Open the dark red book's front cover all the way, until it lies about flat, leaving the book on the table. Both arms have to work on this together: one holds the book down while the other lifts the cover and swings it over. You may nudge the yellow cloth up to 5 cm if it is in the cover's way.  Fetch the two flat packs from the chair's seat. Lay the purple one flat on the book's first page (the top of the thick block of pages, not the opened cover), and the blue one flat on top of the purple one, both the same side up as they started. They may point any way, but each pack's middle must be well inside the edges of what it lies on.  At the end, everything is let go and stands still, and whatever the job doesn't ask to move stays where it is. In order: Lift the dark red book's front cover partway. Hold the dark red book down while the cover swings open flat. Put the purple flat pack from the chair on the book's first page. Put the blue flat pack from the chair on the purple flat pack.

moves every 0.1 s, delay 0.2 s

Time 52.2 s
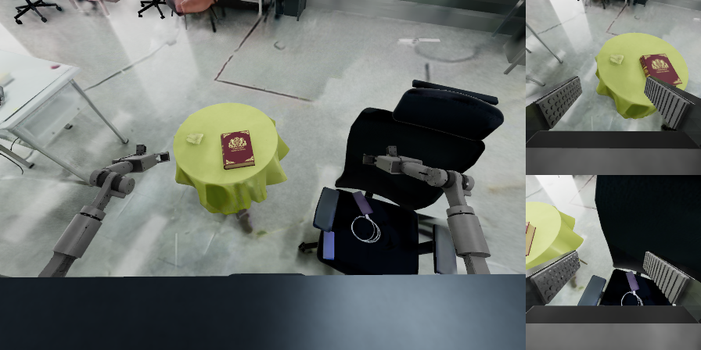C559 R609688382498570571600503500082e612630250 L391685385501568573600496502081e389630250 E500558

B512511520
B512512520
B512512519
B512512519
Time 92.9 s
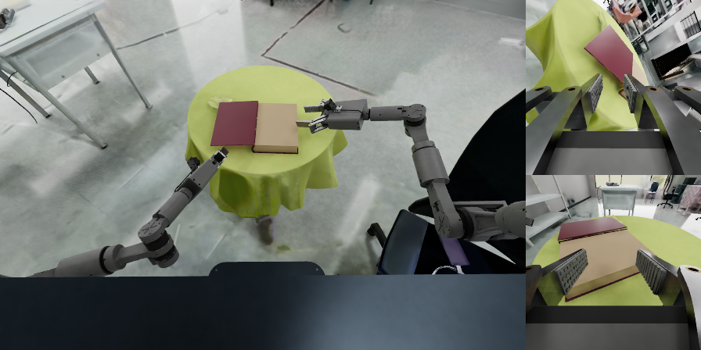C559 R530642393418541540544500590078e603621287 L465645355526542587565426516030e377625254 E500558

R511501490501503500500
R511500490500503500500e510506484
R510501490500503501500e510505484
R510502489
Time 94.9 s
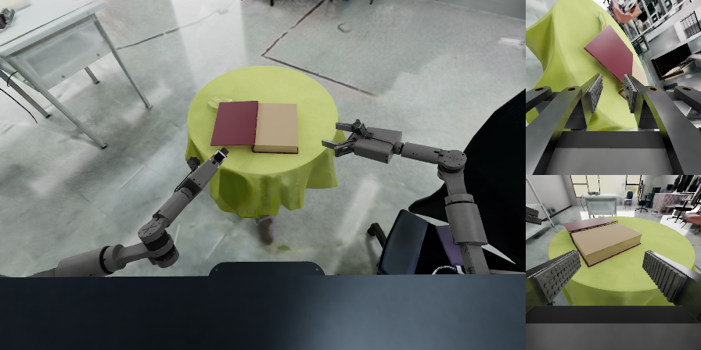C559 R550643373426535558562500579081e612629254 L465645355526542587565426516030e377625254 E500558

R506502493501502500500
R509501491501503501500
R511503490e507499483
R511502490500503500500e509498483
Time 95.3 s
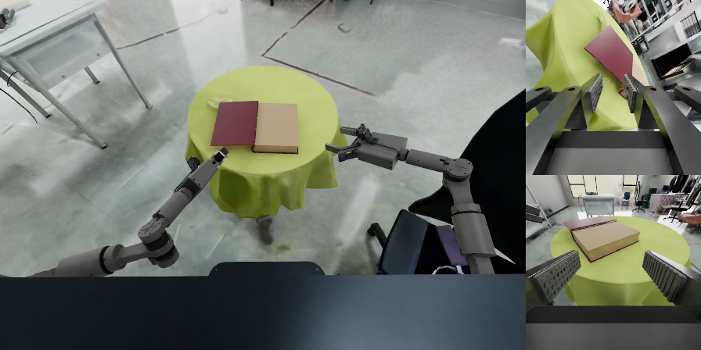C559 R553643369428535560564500577081e614629248 L465645355526542587565426516030e377625254 E500558

R511502489501503500500
R510502489501503501500
R510503490500503500500
R510502490500503500500
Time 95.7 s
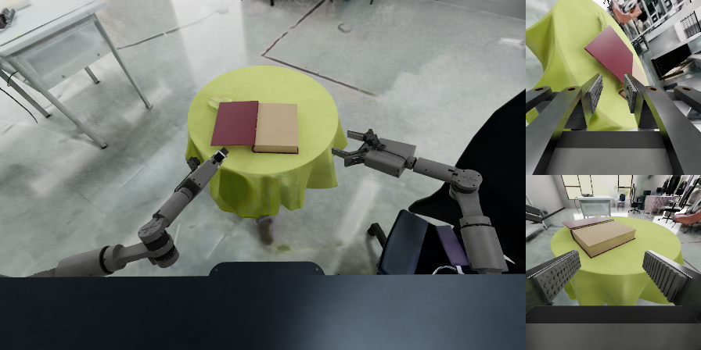C559 R557644365430533563567500574081e616628241 L465645355526542587565426516030e377625254 E500558

R506501494e508497489
R506502493500502501500e510497489
R509502490
R511503489500502500500
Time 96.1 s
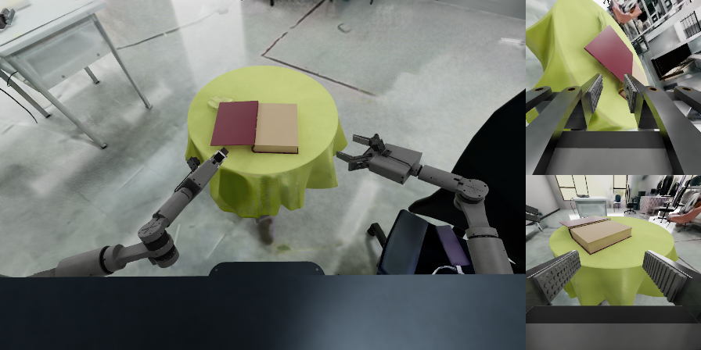C559 R561643362433532566570500571081e616627235 L465645355526542587565426516030e377625254 E500558

R511502490500503500500
R510502490500503500500
R510502490501503500500
R511503490501503500500
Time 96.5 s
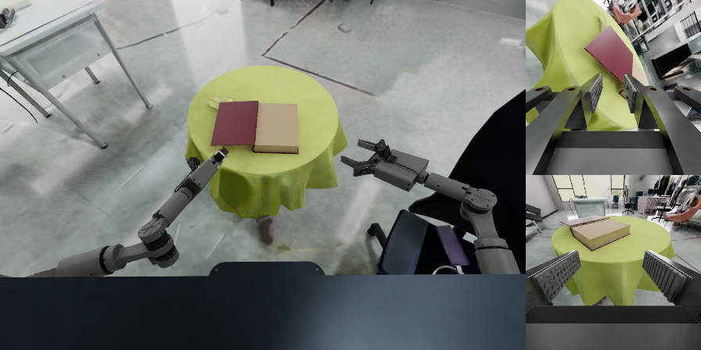C559 R565644358434532568572500569081e618626228 L465645355526542587565426516030e377625254 E500558

R511503490500503501500e508494483
R507502493e511495490
R506503492499501500500
R509502492500502500500
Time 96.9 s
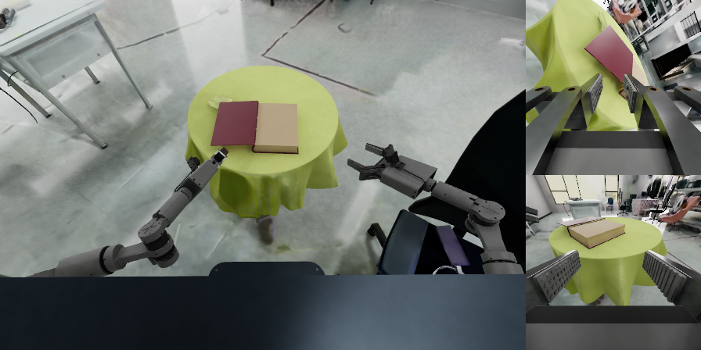C559 R569645355437531571575501566081e618624222 L465645355526542587565426516030e377625254 E500558

R511503491
R511503490500502500500
R511503490500503500500
R511503490e506493485
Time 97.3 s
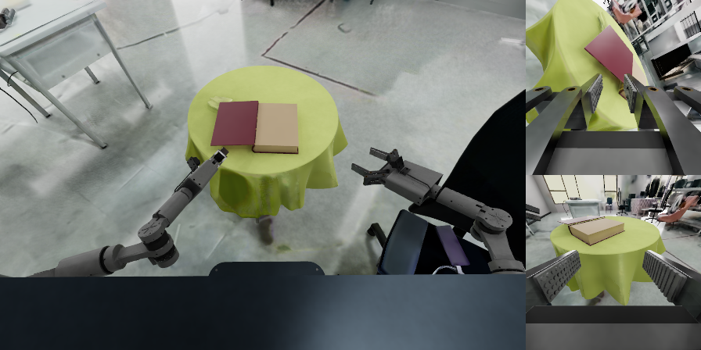C559 R572645351438531573576501565081e620622218 L465645355526542587565426516030e377625254 E500558

R511503490500502500500e508492486
R511503490500502499500
R506502494
R507502494499502500500
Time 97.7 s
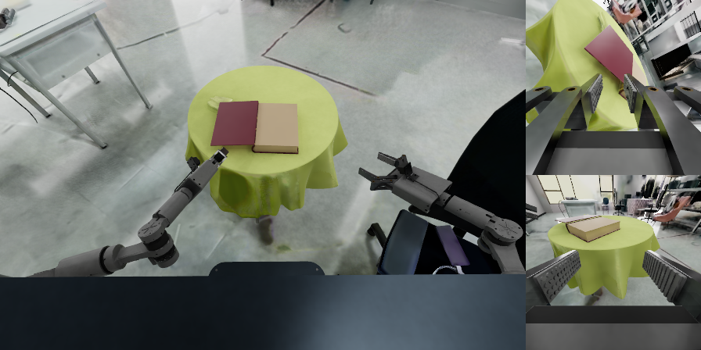C559 R577646347441531575579500562081e620620212 L465645355526542587565426516030e377625254 E500558

R510503492
R511504491500502500500
R511504491
R511504491499502500500e507492489
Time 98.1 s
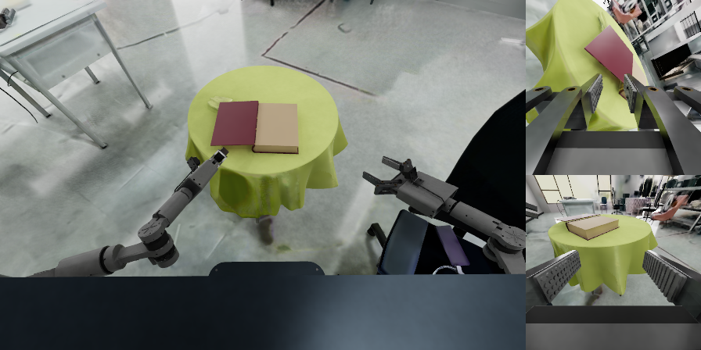C559 R580646344443531576580500560081e621618208 L465645355526542587565426516030e377625254 E500558

R512503491e508492489
R512504490499501499500
R512504491500502499500
R507503494
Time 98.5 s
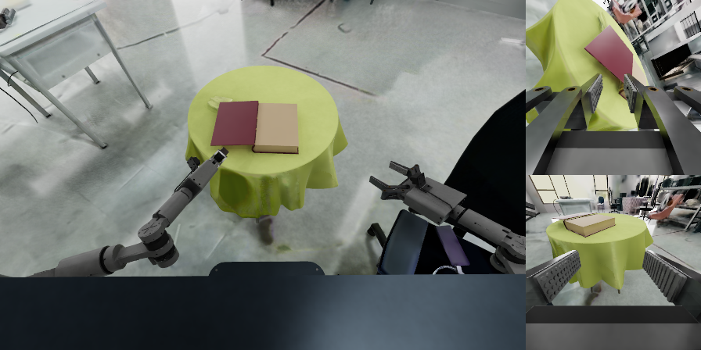C559 R585648340445532577581501558081e621616204 L465645355526542587565426516030e377625254 E500558

R507503494
R510503493499501500500
R512504491
R511504491499502499500
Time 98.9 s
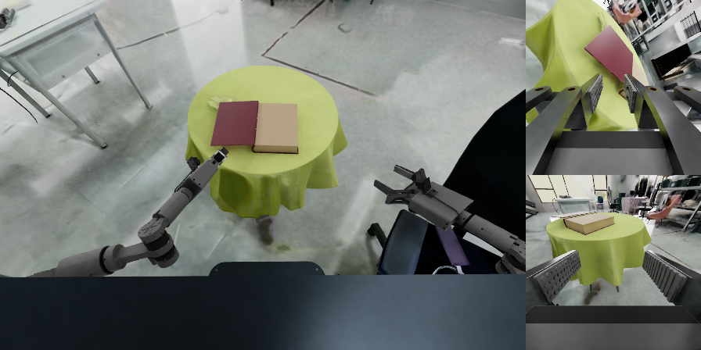C559 R588648338446532578582500557081e621614201 L465645355526542587565426516030e377625254 E500558

R512504491
R511504491e506492492
R512504491499501499500e506493492
R512504491
